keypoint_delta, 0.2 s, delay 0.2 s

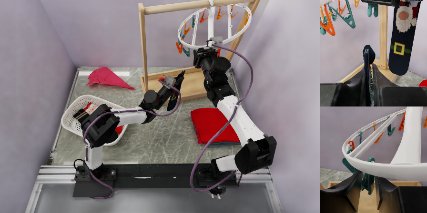R 182 534 624, -22 -13 97, 97 -1 22, 22. L 118 643 560, 63 -39 67, 73 2 -68, 7. Camera 957, 2 85 52, 100 -2 0

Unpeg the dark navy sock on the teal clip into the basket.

R502499500477498495524498505 L373514492515491472530492467
